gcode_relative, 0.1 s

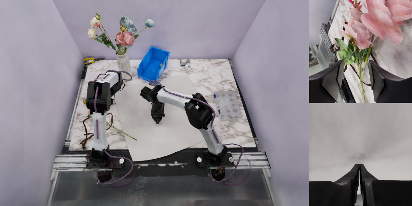R 234 9 31, -6 -7 -100, -11 -99 8, 0. L 308 369 55, -33 74 -59, 50 -40 -77, 43. Camera -165 45 970, 49 -2 -87, -2 -100 1

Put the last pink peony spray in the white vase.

T1 G91 G1 X0.0 Y-0.5 Z-4.6 A-0.1 B-0.2 C0.0 S0.0
T2 G91 G1 X-1.2 Y4.9 Z-4.6 A0.1 B-0.2 C0.1 S44.1
